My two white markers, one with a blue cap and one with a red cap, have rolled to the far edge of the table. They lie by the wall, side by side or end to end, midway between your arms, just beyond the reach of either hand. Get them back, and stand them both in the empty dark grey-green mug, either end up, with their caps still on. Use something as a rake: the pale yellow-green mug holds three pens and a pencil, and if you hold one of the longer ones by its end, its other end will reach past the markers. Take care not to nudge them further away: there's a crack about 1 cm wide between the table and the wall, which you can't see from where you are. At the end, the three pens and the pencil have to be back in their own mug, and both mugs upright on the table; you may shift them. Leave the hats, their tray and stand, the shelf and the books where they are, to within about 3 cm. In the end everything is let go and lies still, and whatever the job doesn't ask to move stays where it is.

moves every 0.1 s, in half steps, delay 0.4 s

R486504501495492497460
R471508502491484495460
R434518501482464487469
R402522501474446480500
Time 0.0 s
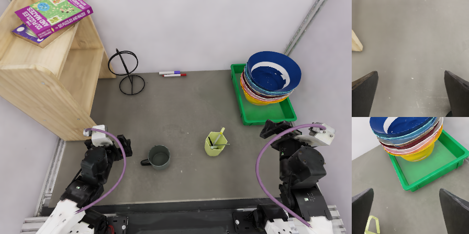C561 R586644324531512594588534467086 L438675321500539592598483507086

R378524491469432473500
R370518485469426470500
R372516470472422468500
R376516458472420468500
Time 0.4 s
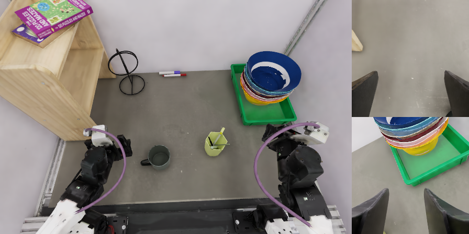C561 R581647324523518596591530472045 L438675321500539592598483507086

R383516446476420470500
R389514440478420471500
R414508445484434477500
R437502454489448482500
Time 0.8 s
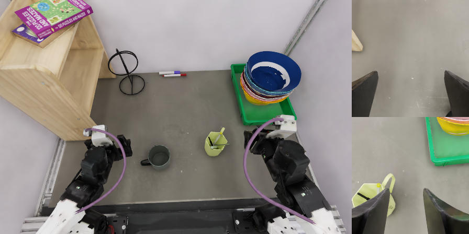C561 R562653322491534594599516504044 L438675321500539592598483507086

R465492473497468489500
R481484484501482494500
R490478494505490499500
R491472499506492501500
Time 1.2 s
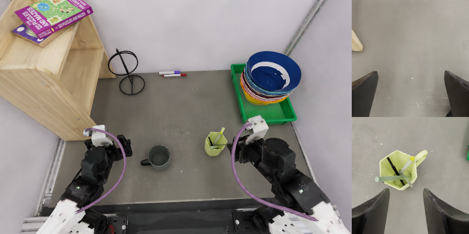C561 R546658313465548580593506537044 L438675321500539592598483507086

R493470500508494502500
R492470502508494502500
R494474503508496502500
R495484501
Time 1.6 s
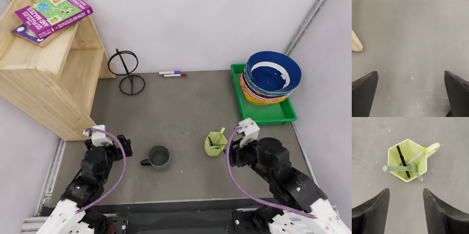C561 R544661311460554574589504545044 L438675321500539592598483507086

R496492500
R498494499
R500496500
hold
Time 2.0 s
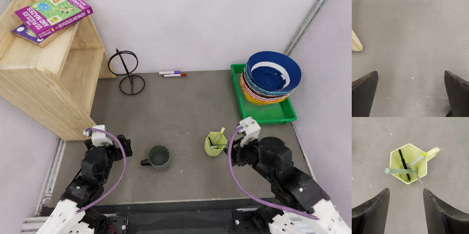C561 R543658311459552575588503547044 L438675321500539592598483507086

hold
hold
hold
R506502506500506507500
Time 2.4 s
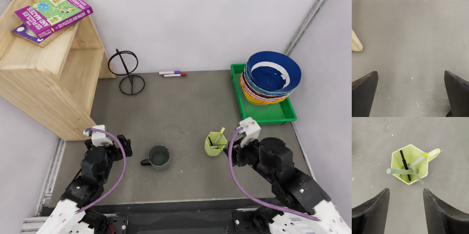C561 R543657311458551575588503548044 L438675321500539592598483507086

R514506508501512514500
R529514517504526533500
R544528523505540547500
R540546526502542552500
R528544528502536552500
R504540530503524539500
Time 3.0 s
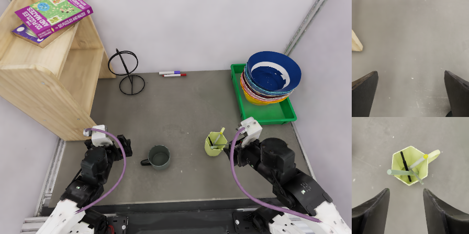C561 R543656311457549576588504546044 L438675321500539592598483507086

R490546529502516529500
R479550527502508517500
R478556526500506512500
R482556527500506507500
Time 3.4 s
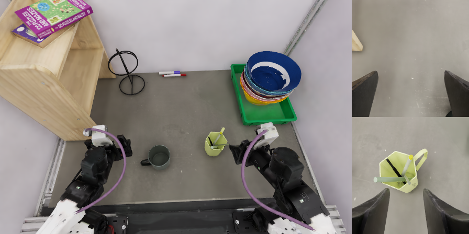C561 R550661314464537586593522529044 L438675321500539592598483507086

R488554525501508505500
R495538520501510505500
R498526515504510505500
R503516511502510504500
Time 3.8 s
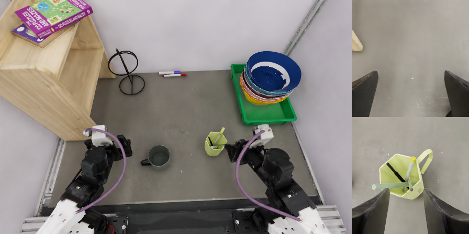C561 R547668317463535586592529528044 L438675321500539592598483507086

R506518506501508503500
R509518505499508502500
R508520502496508502500
R509524501496508502500
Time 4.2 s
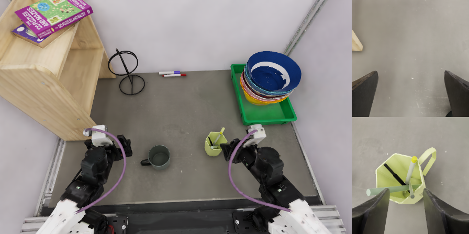C561 R545673319463535586591530528044 L438675321500539592598483507086

R509524501496508502500
R509522501496506500500
R506514501
R503502502
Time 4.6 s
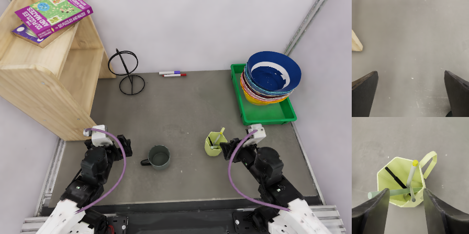C561 R545672320463533587591530528044 L438675321500539592598483507086

hold
hold
hold
hold
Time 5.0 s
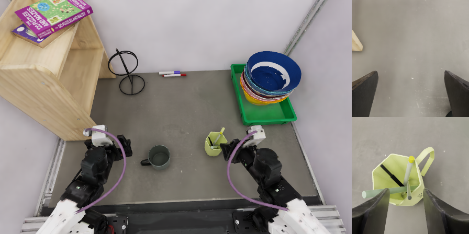C561 R545674320465534587592531525044 L438675321500539592598483507086

hold
R501502498500500500460
R501502498500500500460
R501502498500500500470
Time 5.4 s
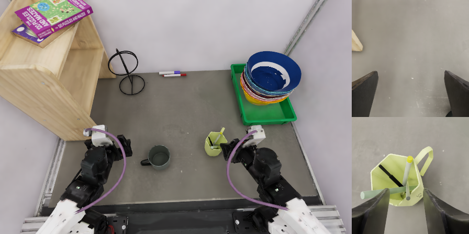C561 R546675320465535587592531524044 L438675321500539592598483507086

hold
hold
hold
R502494497
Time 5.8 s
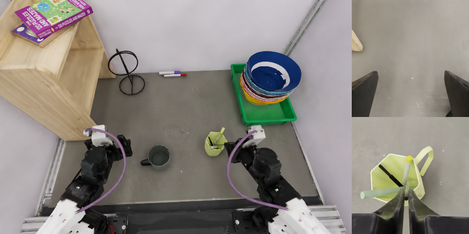C561 R546675320465535587592531524004 L438675321500539592598483507086

R506488494
R513464486
R522444478
R530406471
R533378466
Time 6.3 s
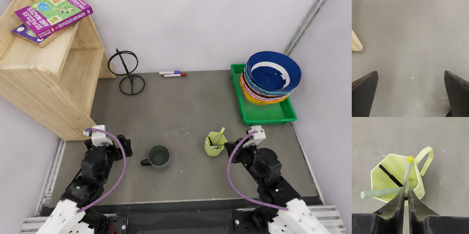C561 R546674320465534587592531524004 L438675321500539592598483507086

R529364462497494498496
R525366457491490495496
R515380479491488492496
R503398502489486491496
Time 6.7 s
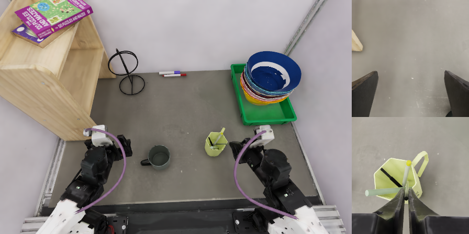C561 R550665318468532589592532522004 L438675321500539592598483507086

R484426551491486488496
R472440588495484488496
R460446620504486486496
R453440637513486486496
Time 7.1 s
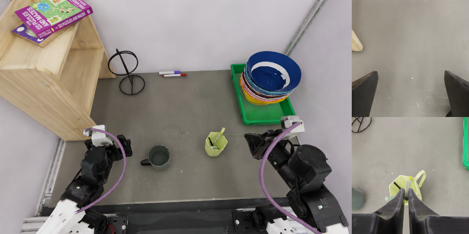C561 R555639316469527591592531522004 L438675321500539592598483507086

R445432646523486488496
R440428650531488490496
R438432654535490492496
R436442657535492492496
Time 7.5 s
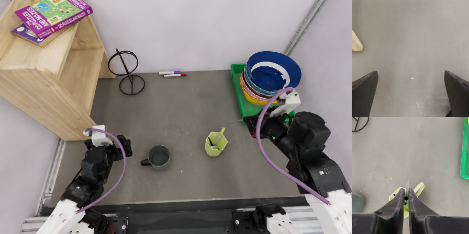C561 R553635330468536587593528523004 L438675321500539592598483507086

R432460657533492491496
R429472653533492491496
R424484648533494491496
R419490643533494491496
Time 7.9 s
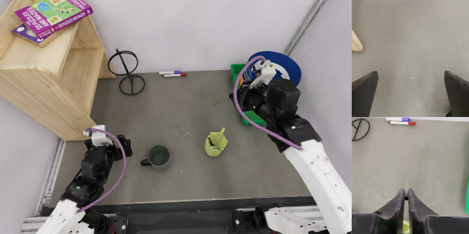C561 R544634353464535587593523529004 L438675321500539592598483507086

R416502636532494493496
R416510632532494493496
R415524622531496495496
R414534616531496495496
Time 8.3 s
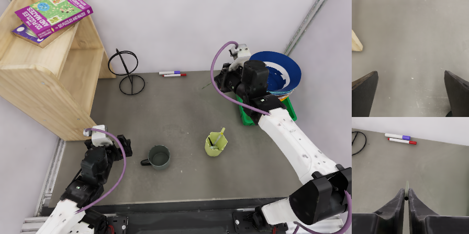C561 R533639376462531587593517534004 L438675321500539592598483507086

R413540602531496495496
R415542594531496495496
R433522572528496495496
R447500555526498499496
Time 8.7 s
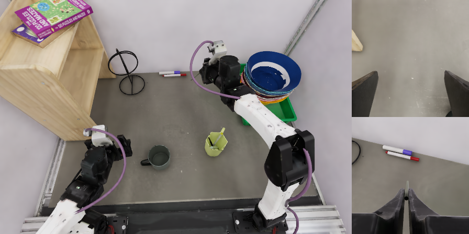C561 R521651396461527588592511537004 L438675321500539592598483507086

R468468535523498500496
R481444524522500501496
R486440515520500502496
R487448511517498503496
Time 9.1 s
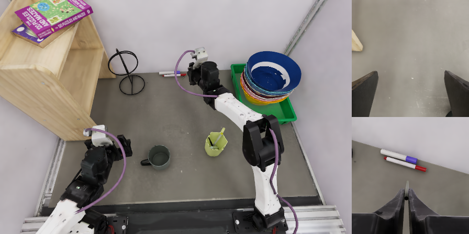C561 R510668408460524589592506540004 L438675321500539592598483507086

R486456508513498501496
R486458508512498500496
R487464506512498500496
R489476503507498500496
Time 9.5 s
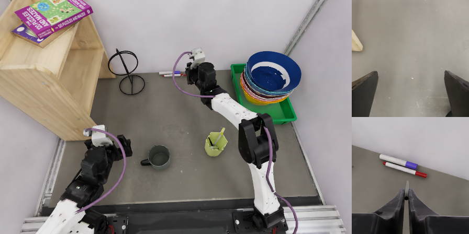C561 R508668410460520590592505540004 L438675321500539592598483507086

R496496500
R500506500
R502506501
R502506501
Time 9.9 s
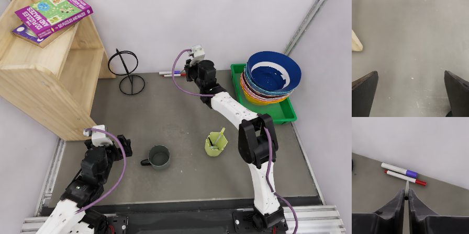C561 R507662412460515590591503540004 L438675321500539592598483507086

R502506501
R502506501
R502508501
R503508499
R503508499
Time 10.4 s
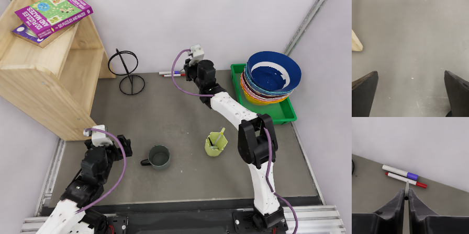C561 R506661412459514590591502541004 L438675321500539592598483507086

R503506499
R503506499
R503506499
R503506499
R503506499
R503504499
R503504499
R503504499
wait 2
R497506512502500501496
R495510525503500502496
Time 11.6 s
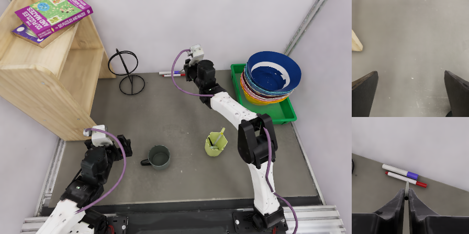C561 R506662412459515590591502541004 L438675321500539592598483507086

R488518553509502505496
R482520575513502505496
R486514573513502505496
R493506560513502505496
R503500534507502504496
R508490523505502503496
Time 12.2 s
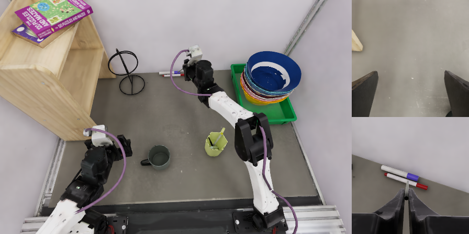C561 R504665416459513590591502541004 L438675321500539592598483507086

R507500516
R504514516
R506534517500502500496
R505542519
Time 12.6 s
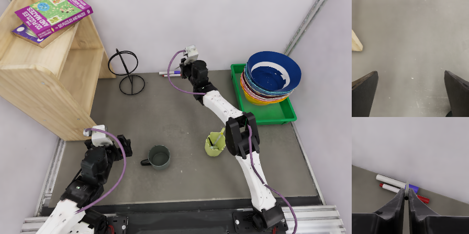C561 R502670424460509591591502540004 L438675321500539592598483507086

R506530517
R507518516502502501496
R508506507500500500496
R505494499500500500496
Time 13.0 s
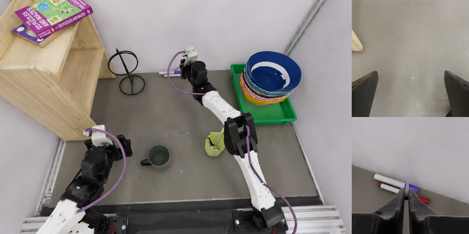C561 R501674426460510591592502540004 L438675321500539592598483507086

R508488486497500498496
R507486476494498499496
R506484466492498498496
R505482459489498496496
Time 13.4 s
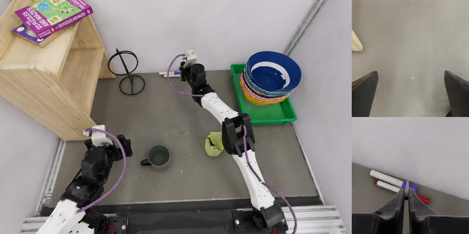C561 R501679427460511591592502540004 L438675321500539592598483507086

R503482455489498496496
R504480454489498496496
R501478447489496496496
R497478441489496496496
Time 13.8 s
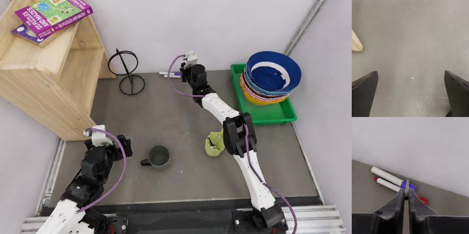C561 R502679425460513591592502540004 L438675321500539592598483507086

R493476440490496497496
R489474443490494497496
R488470454494494499496
R489466463
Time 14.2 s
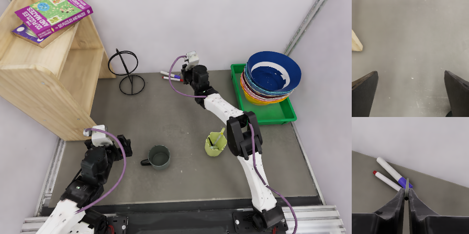C561 R504679420460518590592502540004 L438675321500539592598483507086

R492446470502496501496
R493424473507496504496
R494402459509496505496
R493382448510496506496
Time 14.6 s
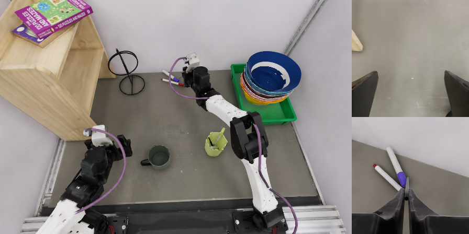C561 R505678414460522589591502541004 L438675321500539592598483507086

R494388423509494505496
R495400405505492503496
R497426410502492501496
R497444426502494501496
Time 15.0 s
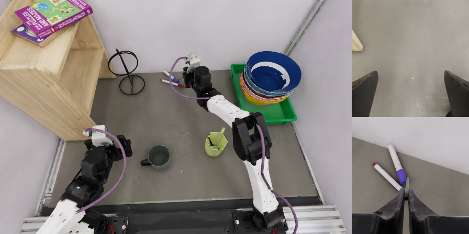C561 R505676411460523589591502541004 L438675321500539592598483507086

R494460455
R495476469
R492478482
R494474483
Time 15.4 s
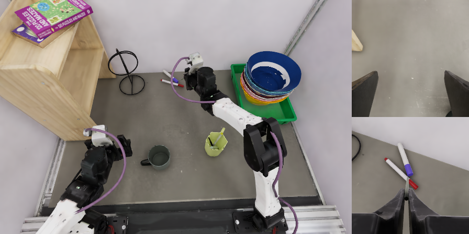C561 R506666400457523587590502543004 L438675321500539592598483507086

R493474484
R493474484
R495472485
R496472491
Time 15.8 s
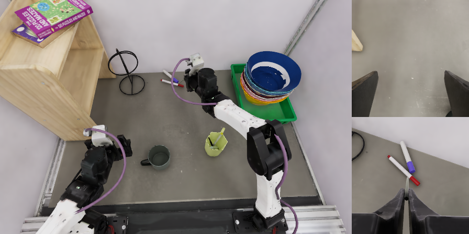C561 R506665397457524587590502544004 L438675321500539592598483507086

R500478496
R502492501
R502506501
R501510503
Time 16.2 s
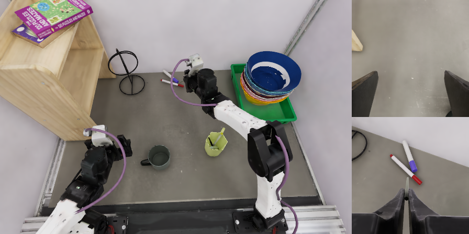C561 R505663395456524587589502545004 L438675321500539592598483507086

R501510503
R501510503
R501508503
R501508503
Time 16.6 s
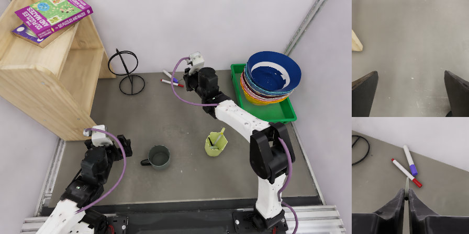C561 R505660395456522587589502545004 L438675321500539592598483507086

R501508503
R501508503
R501508503
R501508503
R501508503
R501508503
R501508503
R501508503
R501508503
R493510512
R484510523503500502496
R464514551507498504496
R446504573514498508496
R434490586519496511496
R430486584520496509496
R441476563517496510496
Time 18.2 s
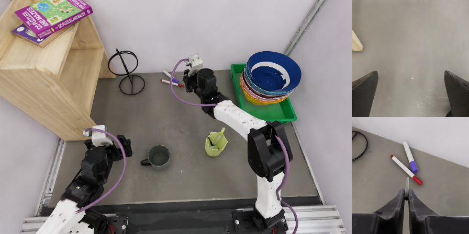C561 R504665396456524586589502545004 L438675321500539592598483507086

R454468543516496509496
R473474519509496505496
R482478511507498504496
R485496505503498502496
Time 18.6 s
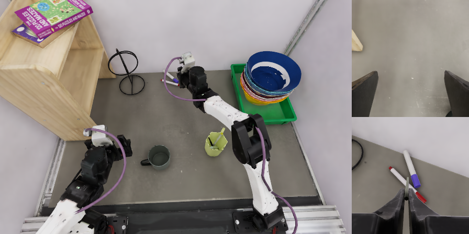C561 R497672409455520587589502545004 L438675321500539592598483507086

R485512505500498500496
R484522507
R484520507500498500496
R484504504
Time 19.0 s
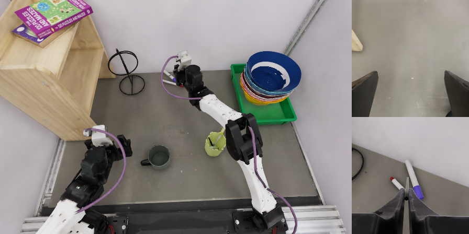C561 R494672413455517588589502546004 L438675321500539592598483507086

R484492500502498501496
R480492491500496500496
R478490482
R474490473498494499496
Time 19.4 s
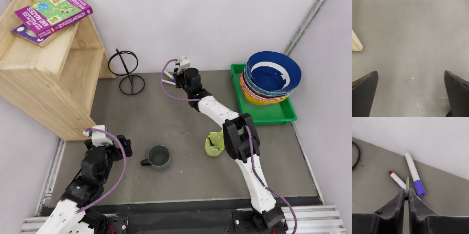C561 R493679414455519587589502546004 L438675321500539592598483507086

R472490465497492498496
R476490458495492497496
R475488451492490498496
R476486442490490497496
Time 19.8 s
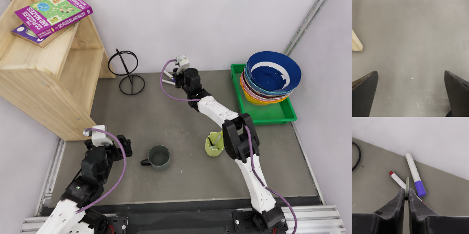C561 R492679413455519587589502546004 L438675321500539592598483507086

R476484438489490496496
R482482432489490496496
R486480429489490496496
R495478425487490495496
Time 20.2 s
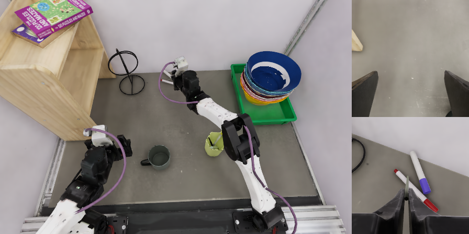C561 R491679410454519587588502547004 L438675321500539592598483507086

R502476425487492495496
R512476424487492495496
R521476424489494496496
R528476428489496496496
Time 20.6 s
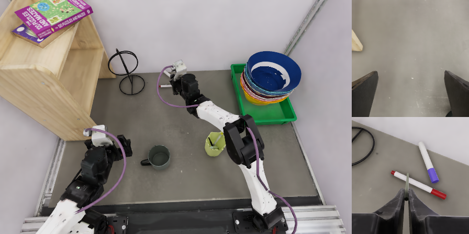C561 R490679403452523585587502549004 L438675321500539592598483507086

R534474434490498497496
R540474442492500498496
R548474449492500498496
R558474460494504499496
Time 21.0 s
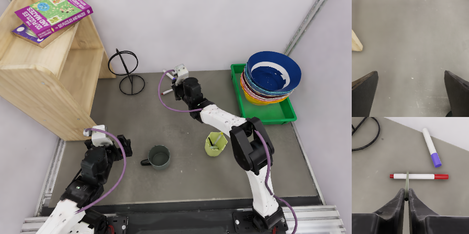C561 R493679393452529583587502550004 L438675321500539592598483507086

R563472467494506499496
R574472480496508500496
R576472489497510501496
R567472493497510501496
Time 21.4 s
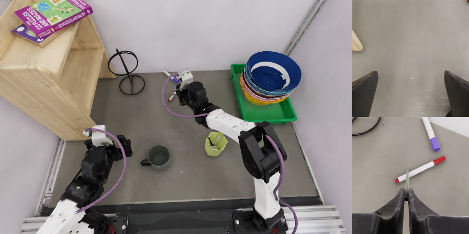C561 R498679385452534581587502550004 L438675321500539592598483507086

R554470494499508502496
R535462492
R524454491504502505496
R518430485509500505496
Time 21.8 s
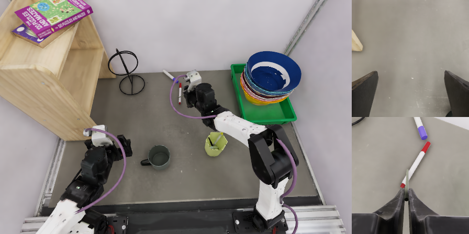C561 R507678383457536583589502546004 L438675321500539592598483507086

R517406482514500508496
R505394503519500511496
R493396524521500512496
R470428564521498512496
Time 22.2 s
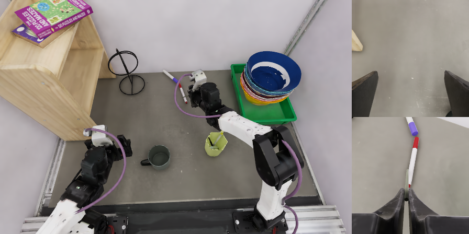C561 R512678382459537583590502543004 L438675321500539592598483507086

R447446599521498512496
R434476621519496511496
R430502621514496508496
R446498593512496507496
